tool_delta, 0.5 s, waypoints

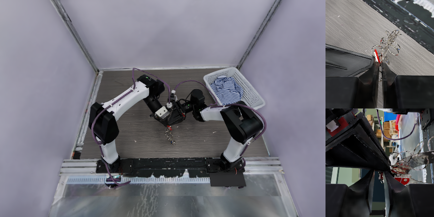R 19 667 298, -90 -1 -44, -2 100 3, 16. L 0 666 287, 56 55 -62, -76 5 -64, 6. Camera 856, -2 87 49, 100 3 0

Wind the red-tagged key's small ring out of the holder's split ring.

R493504486499554506501 L492497489512497490494
